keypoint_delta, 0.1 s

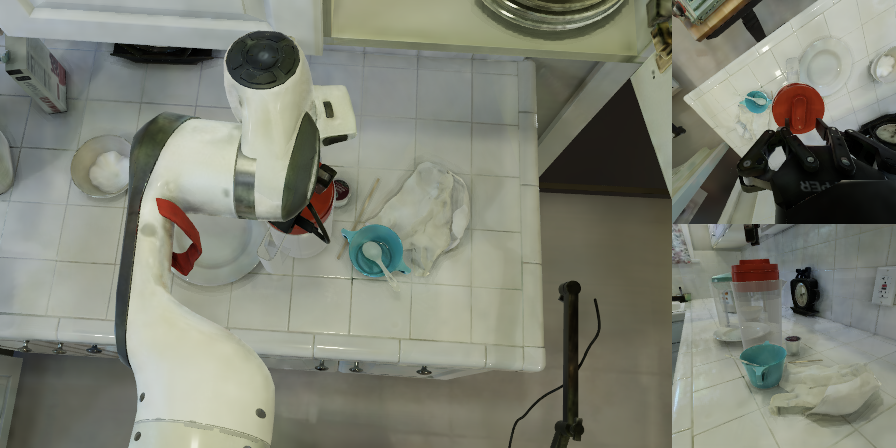R -61 863 319, 2 100 3, -84 0 54, 51. Camera 1378, 0 96 27, 100 0 0

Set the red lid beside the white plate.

R499505499504501499496501503
